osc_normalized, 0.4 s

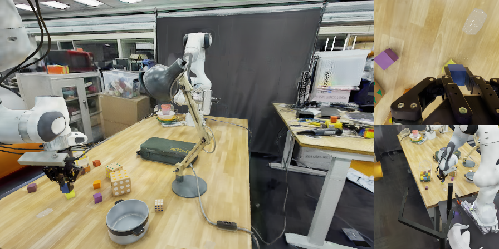R 431 218 48, -3 0 -100, -47 88 2, 26. Camera 135 -460 498, 83 46 -31, 48 -88 1

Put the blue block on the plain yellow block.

[0.002, 0.002, 0.001, -0.002, 0.003, 0.004, 1.00]
